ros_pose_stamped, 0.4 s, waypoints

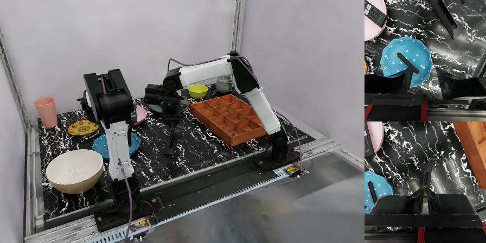R 297 16 97, 56 -28 -78, -44 -90 0, 9. L 298 226 82, 25 -66 -71, -93 -37 2, 65. Camera -633 421 705, 78 -37 -51, -44 -90 0
right_pose: {position: {x: 0.2974, y: 0.0164, z: 0.0973}, orientation: {x: 0.918, y: -0.213, z: 0.326, w: 0.077}}
right_gripper: {position: 0.0092}
left_pose: {position: {x: 0.2978, y: 0.2258, z: 0.0820}, orientation: {x: 0.766, y: -0.515, z: 0.314, w: 0.221}}
left_gripper: {position: 0.0648}

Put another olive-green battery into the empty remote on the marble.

right_pose: {position: {x: 0.2929, y: 0.0190, z: 0.0779}, orientation: {x: 0.886, y: -0.259, z: 0.367, w: 0.110}}
right_gripper: {position: 0.0000}
left_pose: {position: {x: 0.2974, y: 0.2255, z: 0.0814}, orientation: {x: 0.767, y: -0.515, z: 0.313, w: 0.220}}
left_gripper: {position: 0.0650}
